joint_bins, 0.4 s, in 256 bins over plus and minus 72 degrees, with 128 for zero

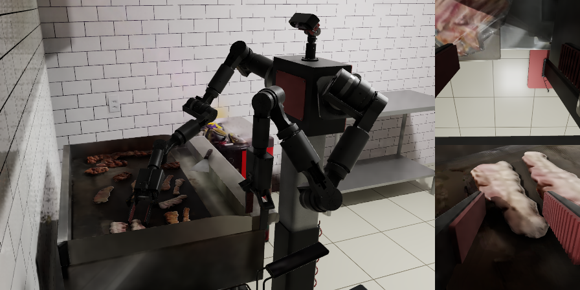R joints -44 94 86 -34 82 34 -80, 675 138 16, 42 78 -47, 88 -48 -2, 55. L joints 51 71 -96 -114 -48 142 -50, 376 464 135, 2 -1 -100, 1 -100 1, 86. Camera 845 1408 756, -32 -88 -34, -94 35 0

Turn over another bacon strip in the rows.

115 126 117 101 113 122 156 141 128 128 128 128 128 128 128 255
